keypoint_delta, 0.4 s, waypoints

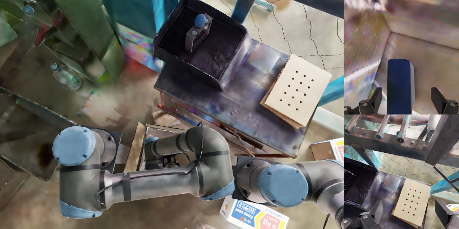R 447 485 286, 9 88 47, 98 0 -19, 88. L -50 1411 0, -24 95 21, 97 21 15, 82. Camera 1527, 0 98 20, 100 0 0

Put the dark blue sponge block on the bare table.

L493530507461492490538509501
